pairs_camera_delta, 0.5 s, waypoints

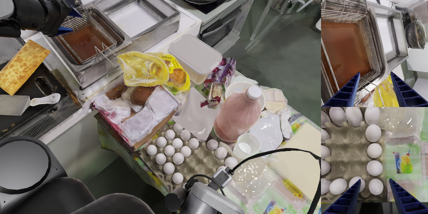R 151 293 675, 31 19 93, 67 65 -36, 61. L -308 -303 718, 34 -27 90, 70 -57 -43, 64. Camera 821, 0 -48 -88

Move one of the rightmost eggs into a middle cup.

R: position x=+13 y=+12 z=+49 rotation rx=+0.0 ry=-0.1 rz=-0.1 | L: position x=+0 y=+0 z=+0 grip=+1
